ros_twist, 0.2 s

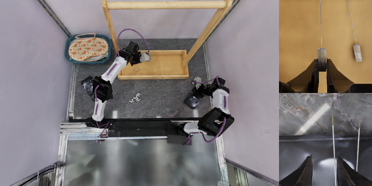R 291 -394 62, 26 43 -86, 80 -59 -5, 26. L 500 66 86, 30 -47 -83, -95 -21 -23, 8. Camera 47 10 1004, 21 2 -98, 9 -100 0

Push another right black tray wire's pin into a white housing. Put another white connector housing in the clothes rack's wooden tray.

right_twist: {linear: {x: 0.003, y: 0.001, z: -0.010}, angular: {x: 0.00, y: 0.00, z: 0.01}}
right_gripper: {position: 0.028}
left_twist: {linear: {x: -0.003, y: 0.001, z: -0.117}, angular: {x: 0.02, y: 0.01, z: 0.01}}
left_gripper: {position: 0.000}
